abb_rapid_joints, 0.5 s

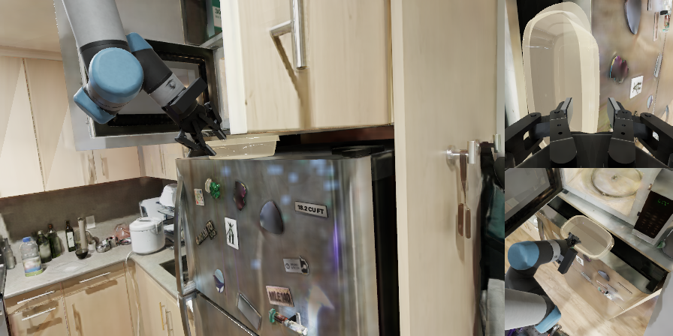R joints -187 -47 126 -211 -85 84, 620 74 -30, 67 -1 -75, -75 -2 -67, 42. Camera 228 -558 -29, 62 78 -10, 77 -63 -8
MoveAbsJ [-187.4,-46.5,125.5,-210.7,-85.2,83.6], vmax, fine, tool0;
g_MoveTo 42.0;

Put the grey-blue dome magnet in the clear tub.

MoveAbsJ [-188.9,-47.2,133.6,-220.9,-84.7,77.2], vmax, fine, tool0;
g_MoveTo 47.3;
